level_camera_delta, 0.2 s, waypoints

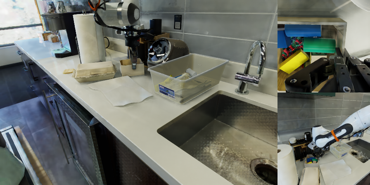R -43 314 917, -1 100 -1, 17 -1 -99, 6. Camera 370, -2 46 89, 100 5 0

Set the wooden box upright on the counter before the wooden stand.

R499499499500499501523
